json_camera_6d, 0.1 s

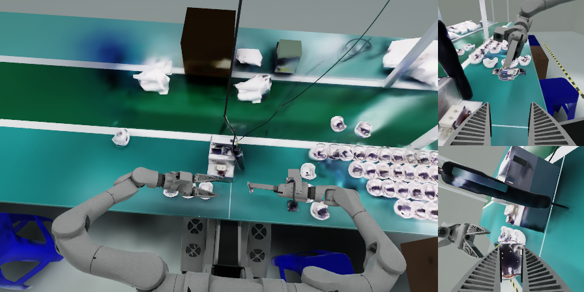R 163 184 1229, -93 -6 36, 34 20 92, 32. L -18 188 1200, 90 18 39, 1 90 -44, 62. Camera 1306, 2 -45 -89
{"right": {"position": [0.163, 0.184, 1.229], "rotation": [0.131, -0.977, 0.168, 0.338, 0.203, 0.919], "gripper": 0.032}, "left": {"position": [-0.018, 0.188, 1.200], "rotation": [0.428, -0.401, -0.810, 0.009, 0.898, -0.439], "gripper": 0.062}}

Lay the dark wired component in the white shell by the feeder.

{"right": {"position": [0.142, 0.187, 1.212], "rotation": [0.230, -0.938, 0.259, 0.223, 0.310, 0.924], "gripper": 0.025}, "left": {"position": [-0.002, 0.192, 1.191], "rotation": [0.289, -0.426, -0.857, 0.010, 0.897, -0.442], "gripper": 0.063}}
